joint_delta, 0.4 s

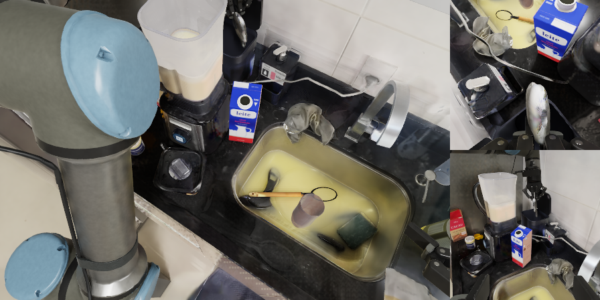R joints -82 -65 -135 -17 138 -29, 379 -180 563, 44 82 -38, 88 -47 0, 87. L joints -72 -119 -63 -96 74 147, 689 311 421, -8 -32 -95, -79 60 -14, 9. Camera 146 -5 939, 37 24 -89, 55 -84 0

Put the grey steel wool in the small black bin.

R500500500500500500501 L506499505501547571491
